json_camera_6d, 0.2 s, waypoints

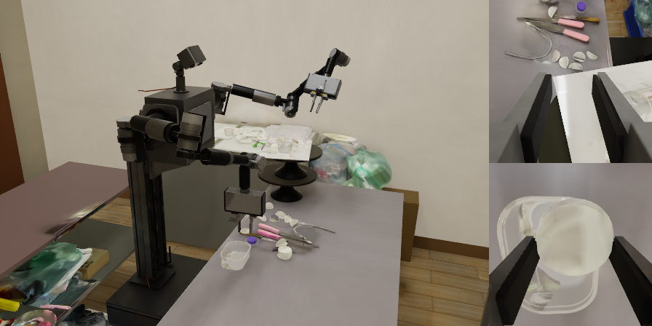R 2 259 1695, 1 94 34, 95 10 -31, 40. L 319 -243 1986, -35 92 -18, -90 -27 34, 22. Camera 941, 0 -94 -34
{"right": {"position": [0.002, 0.259, 1.695], "rotation": [0.324, -0.325, 0.889, 0.946, 0.103, -0.307], "gripper": 0.040}, "left": {"position": [0.319, -0.243, 1.986], "rotation": [-0.260, -0.278, -0.925, -0.901, -0.274, 0.336], "gripper": 0.022}}

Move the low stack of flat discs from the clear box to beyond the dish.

{"right": {"position": [0.027, 0.272, 1.708], "rotation": [0.323, -0.320, 0.891, 0.946, 0.110, -0.304], "gripper": 0.036}, "left": {"position": [0.319, -0.243, 1.986], "rotation": [-0.260, -0.278, -0.925, -0.901, -0.274, 0.336], "gripper": 0.022}}
